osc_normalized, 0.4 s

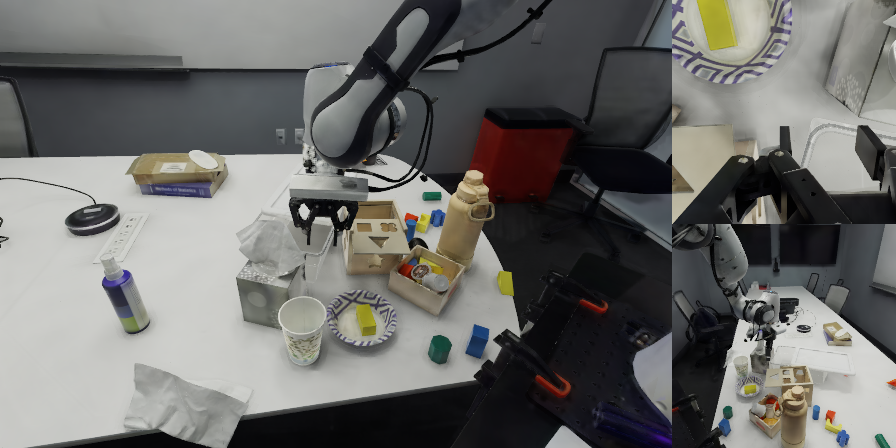R 596 109 160, -3 7 -100, 71 70 3, 52. Camera 172 513 609, 57 -59 -57, -71 -71 3

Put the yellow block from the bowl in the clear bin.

[-0.459, 0.046, -0.311, -0.052, -0.034, 0.177, -0.18]
